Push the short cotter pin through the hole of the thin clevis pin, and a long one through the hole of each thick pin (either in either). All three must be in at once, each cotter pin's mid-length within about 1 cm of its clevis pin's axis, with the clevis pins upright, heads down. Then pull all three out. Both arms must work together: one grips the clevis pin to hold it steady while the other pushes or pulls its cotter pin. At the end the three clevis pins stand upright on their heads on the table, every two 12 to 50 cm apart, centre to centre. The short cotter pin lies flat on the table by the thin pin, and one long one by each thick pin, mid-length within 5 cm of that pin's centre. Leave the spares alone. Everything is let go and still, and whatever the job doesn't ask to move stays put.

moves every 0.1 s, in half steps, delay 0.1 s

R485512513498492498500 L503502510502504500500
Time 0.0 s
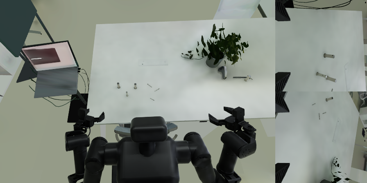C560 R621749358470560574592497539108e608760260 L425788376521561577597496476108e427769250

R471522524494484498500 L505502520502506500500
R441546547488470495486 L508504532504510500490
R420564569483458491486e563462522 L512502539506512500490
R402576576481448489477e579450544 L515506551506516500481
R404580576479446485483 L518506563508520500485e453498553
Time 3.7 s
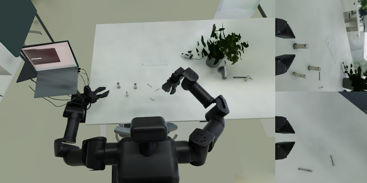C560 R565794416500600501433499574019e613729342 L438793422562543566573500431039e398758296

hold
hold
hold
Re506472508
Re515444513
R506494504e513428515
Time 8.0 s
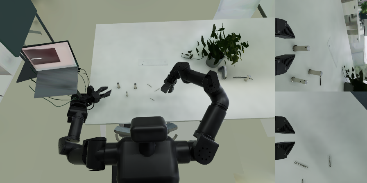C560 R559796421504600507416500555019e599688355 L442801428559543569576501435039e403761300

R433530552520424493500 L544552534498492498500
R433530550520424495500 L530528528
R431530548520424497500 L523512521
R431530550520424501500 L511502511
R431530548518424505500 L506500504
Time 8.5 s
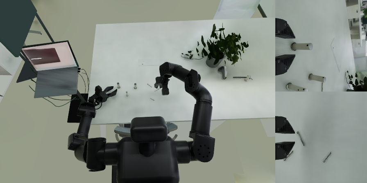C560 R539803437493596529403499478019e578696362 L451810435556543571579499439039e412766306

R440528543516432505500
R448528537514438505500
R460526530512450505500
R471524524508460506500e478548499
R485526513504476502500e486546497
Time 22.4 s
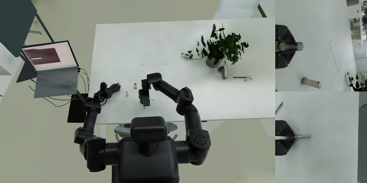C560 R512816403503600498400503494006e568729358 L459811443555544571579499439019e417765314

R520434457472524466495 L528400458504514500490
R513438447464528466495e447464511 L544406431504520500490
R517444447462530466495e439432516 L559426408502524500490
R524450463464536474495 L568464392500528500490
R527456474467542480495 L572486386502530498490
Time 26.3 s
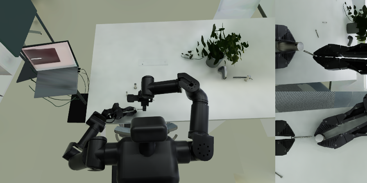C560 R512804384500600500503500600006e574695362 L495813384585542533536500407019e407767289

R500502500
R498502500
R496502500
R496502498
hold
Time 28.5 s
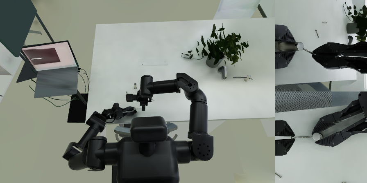C560 R511804384500600500504500600006e572696362 L495813384585542533536500407019e407767289

hold
R498502500
R498502498
R500502498
hold
hold
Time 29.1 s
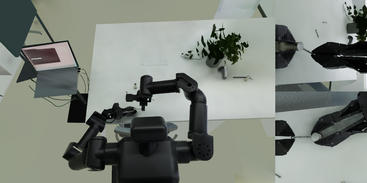C560 R510804384500600500505500600006e571696362 L495813384585542533536500407019e407767289

R500500502
R500500504
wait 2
R498500500
hold
R498500500
R498500500
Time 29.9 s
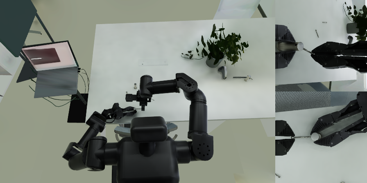C560 R510804384500600500504500600006e571696362 L495813384585542533536500407019e407767289

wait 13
R490500501
R482500501
R472500502
R470500500
R474500501
R480500501
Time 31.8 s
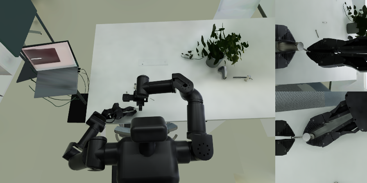C560 R504804384500600500504500600006e566697362 L495813384585542533536500407019e407767289

R490500501
R496500500
hold
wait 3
R500500500500502500514 L500502500498500500519
R500500500500502500513 L500502500498500500519
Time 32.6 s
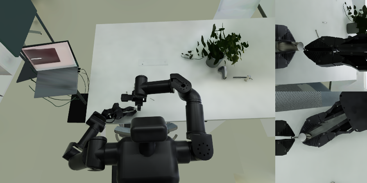C560 R502804384500600500505500600008e564697362 L495813384584543533536500407021e407767289

R500500500500500500510 L500500500500500500516
L502488502504500498507
L502490502
L500494504
L500494504
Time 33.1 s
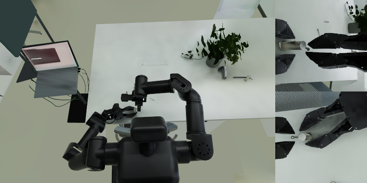C560 R502804384500600500505500600017e564697362 L495814384584543533536500407037e407766288

L500496504
R504482502500496500500 L482494495
R508466504500492500500 L463494486
R517476521502468500500 L438490508
R524494531502444500500 L426478534
R536508532502432498500 L419484587500494502500
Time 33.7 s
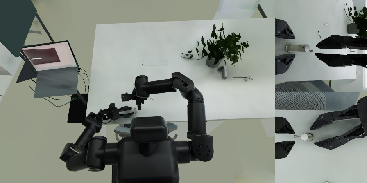C560 R503800387499600499481500598017e568692362 L484810385585542532536499407037e405764291

R538512536502428498500 L423494621500492502500
R540514538502428498500e542496498 L435496622502494500496
R538514538502428498500e540510500 L442500610502494500500
R536518536500430498500 L455506587500496500495
R536518534500430498500 L464506568498496502500
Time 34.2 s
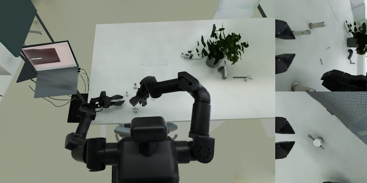C560 R510803395499600500421499562017e575690361 L468810412583542536540500408034e410763307

R536518538500430498500 L490506541
R534518538500430498500 L513506519
R532518538500430498500e484550507 L516508505
R528518538500428500500e468558506 L508504500
R524516539500430502500
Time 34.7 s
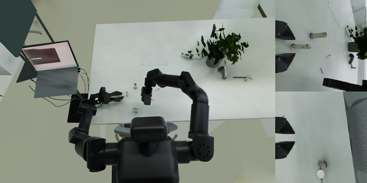C560 R517807403500600500400500503017e573697362 L468811418582543537541500409032e413763314

R522514537500430500500
R520514537500430498500 L500504498
R518514535500432498500 L500504498
R518512529500432500500e459522492 L500504498
R520510529496428500500e480520495
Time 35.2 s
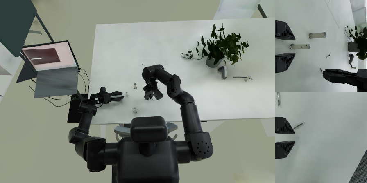C560 R523811412500600502417501444017e556707362 L468811418582543537541500409032e413763315

R518510527496430498500e488516497
R515508525496434498500
R509510518498450498500
R508516508500472496500
R508508506500490498500
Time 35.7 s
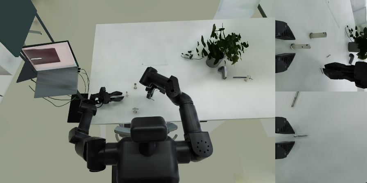C560 R525813416499600500443500418017e555709361 L468811418582543537541500409032e413763315

R500504500
hold
hold
hold
hold
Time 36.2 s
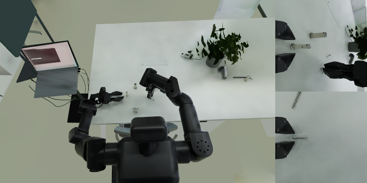C560 R525814416499600500446500416017e554711361 L468811418582543537541500409032e414763315

R500512500 L514504507
R496524500500496500500 L529506512
R494524494 L543502520
R494520492 L545504523
R498510498 L537502518
R498506498 L525500513
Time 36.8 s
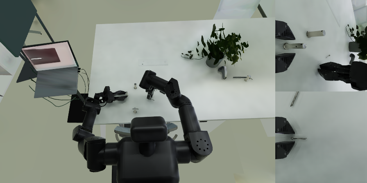C560 R525818416500600500447500415017e554715360 L477813421582543537541499409032e418764318

R500504500 L509498510
R500504500 L504496506
R500504500 L500496504
R500506498 L502496502
R500506498 L502496502
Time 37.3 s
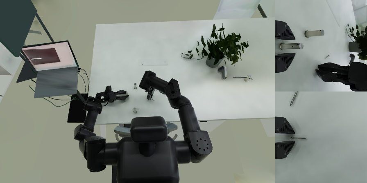C560 R525819416499600500447500415018e554716360 L478813422582543537541499409032e420764319

R500506498 L502496502
R500506498
R500506498
R500506498
R500506498
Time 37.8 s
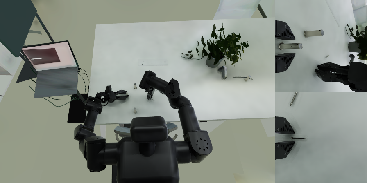C560 R525819417499600500447500415018e554716360 L478813422582543537541500409032e420764319

R500506498
R500506498
R500506498
R500506496
R500506496
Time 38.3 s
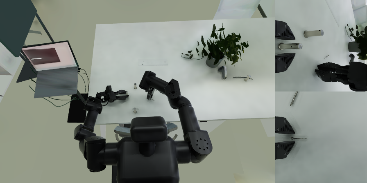C560 R525819417500600500447500415018e554717360 L478813422582543537541500409032e420764319

R500506498
R500506498
R500504496
R500502496
R500502496500500500482 L500500500500500498468
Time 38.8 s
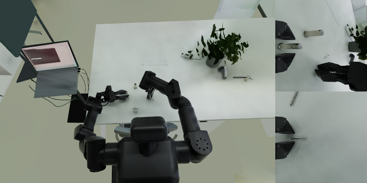C560 R525819417500600500447500415018e554717360 L478813422582543537541500409032e420764319

R500502498500500500482 L500500500500500498468
R502502502500500500489 L498500502502500500478
R506502504 L498498502502500500488
R504502500 L498498500500500500487
L500498500500500500487
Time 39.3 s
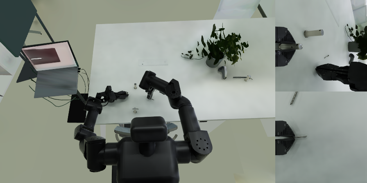C560 R524819416499600500447499415005e557716360 L478813422582543537541500409013e420764319

R506482498 L512492501
R506462496502502504496 L522486501
R515438479509508520496 L564488496500496500490
R524426459512516535496 L598496494500492500490
R530424456503532526496 L615500485500496498490
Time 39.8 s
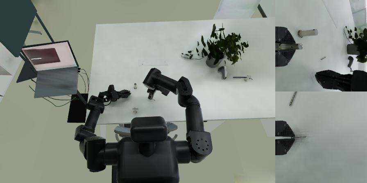C560 R529809411489599506442498418005e571713361 L489811424580543541545500411014e422766318

R523434455493542512496e575496486 L607502488500496498490
R500450468486542503496e512474501 L584504491500496500490
R519460489483548489496 L570506490500498500490
R512468499479550487496 L540514492
R506476504477550487496e443460515 L522520493
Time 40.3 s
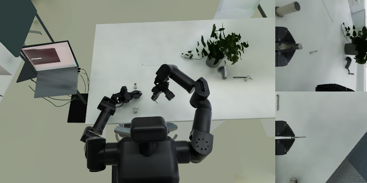C560 R531798402490599497416490446005e583712360 L509811422579542544548500412014e429770316

R507484510477548487496e437466514 L506516496
R513488515481544485496 L504506496
R511494515481544489496
R507498516481544491496
R507504516483546491496
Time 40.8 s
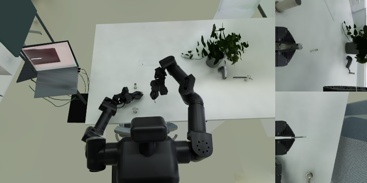C560 R531794404492598480401489487004e572710362 L509813422579542544548500413014e430770316

R503508512482548493497
R500506508484546499500
R495506510486548503500e558484499
R500500500500500500500
R500500500500500500500
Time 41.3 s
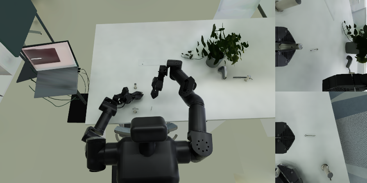C560 R532796406487595472403493521000e574714362 L509813422579542544548500412014e430770316

R492504502496512500500
R506500504498506500500
R498498504
R494498502e502492502
R494496502e504490502
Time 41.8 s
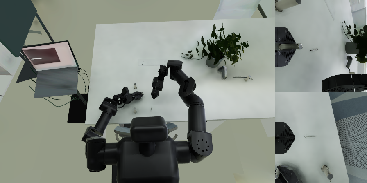C560 R531797405486595471403493524000e574715362 L509813422579542544548500412014e430770316

Re506490502
R498496504
hold
Re506492502
Re508492502
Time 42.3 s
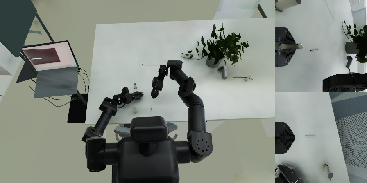C560 R531796406486595471403493524000e574714362 L509813422579542544548500412014e430770316

Re508492502
Re508492502
Re508492502
Re508492502
R500514492508502496514e542452502
R497528484516502493507e564426500
R502540468525500487511
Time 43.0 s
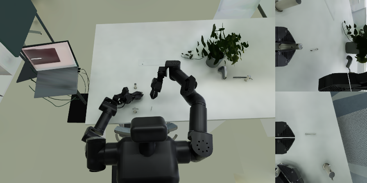C560 R530800405488597477403494525006e578708361 L509813422579542544548500412014e430770316

R498556460533502484506
R495552454529500484510
R496544458521500487507
R499530478512500493505
R501522484504500498500
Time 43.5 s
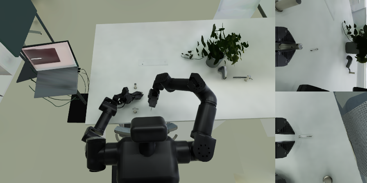C560 R529812398499600499404499527016e588696360 L509813422579542544548500412014e430770316

R502510500
R500506496
hold
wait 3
R500512496500498500500
R500524494500496500500
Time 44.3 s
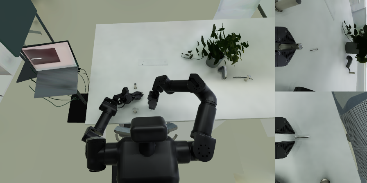C560 R529814397499600501404499527017e588697360 L509813422579542544548500412014e430770316

R502526494
R502520496
R500512498
R500508500
R500506502
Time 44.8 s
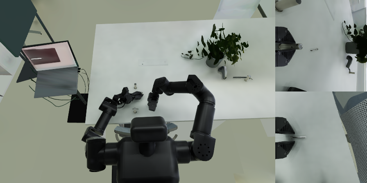C560 R529819396500600501403499525017e587699360 L509813422579542544548500412014e430770316

R502506500
R502506500
R502506498
R502506498500500500483
R502506498500500500483
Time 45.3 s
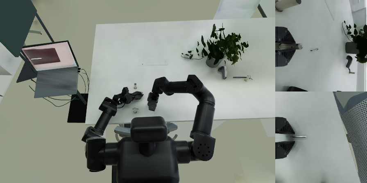C560 R528819397499600501403498525011e586699361 L509813422579542544548500412014e430770316

R506506498498500498490
R508506498
R506506498
R506506496
R506488498500502498496
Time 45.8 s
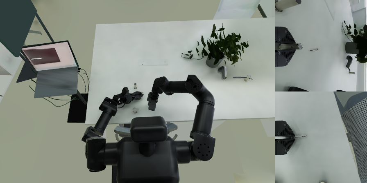C560 R528819397499600500403499525005e586699361 L509813422579542544548500412014e430770316

R506470500500506498496
R501466512500520500496
R495470524502532502496
R495478524502538502496
R495482524500540502496
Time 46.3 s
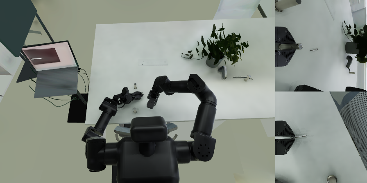C560 R529814399501600500409500542005e588697360 L509813422579542544548500412014e430770316

R494482526500540502496
R492484527502542502496
R491486523500542502496
R491486521500540502496
R491484525500540502496
